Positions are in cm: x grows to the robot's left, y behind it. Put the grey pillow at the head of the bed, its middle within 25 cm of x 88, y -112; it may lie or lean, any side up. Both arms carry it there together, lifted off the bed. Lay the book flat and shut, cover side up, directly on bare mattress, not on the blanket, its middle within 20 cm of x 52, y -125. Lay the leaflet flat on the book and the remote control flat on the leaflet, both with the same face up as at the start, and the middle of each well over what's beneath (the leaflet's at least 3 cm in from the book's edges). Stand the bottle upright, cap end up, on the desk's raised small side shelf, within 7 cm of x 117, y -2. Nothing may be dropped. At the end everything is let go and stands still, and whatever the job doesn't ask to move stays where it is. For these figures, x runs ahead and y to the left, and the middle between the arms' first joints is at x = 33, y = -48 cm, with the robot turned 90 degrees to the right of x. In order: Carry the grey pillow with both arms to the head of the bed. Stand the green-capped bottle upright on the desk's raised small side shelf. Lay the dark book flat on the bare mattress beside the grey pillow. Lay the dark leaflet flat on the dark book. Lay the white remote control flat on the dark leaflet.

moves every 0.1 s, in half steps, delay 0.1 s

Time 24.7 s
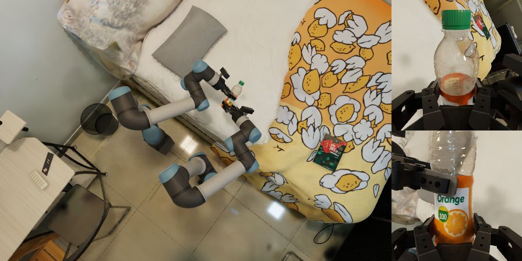C580 R546872354456547577574567501058 L556864361571558460517431429047

R515482475503500501518
R532466444501500502509
R547450416
R549448413
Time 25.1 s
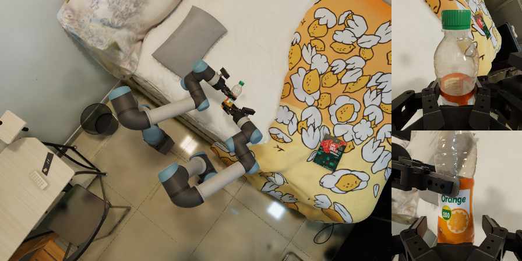C580 R547870353456547577574567502083 L556865361570559460517431429047

R544450416 L498496501
R528464439 L500496500
R516478460 L500496500
R507490478 L500496500
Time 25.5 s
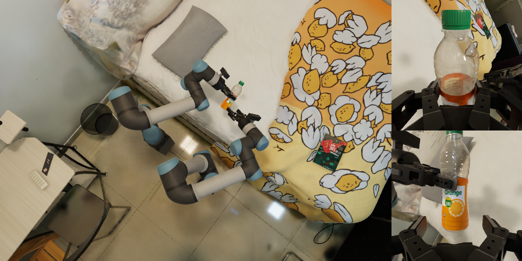C580 R553864342456546577574567502084 L555865361570559460517431429047

R502496489 L500496500
R501500494
hold
hold
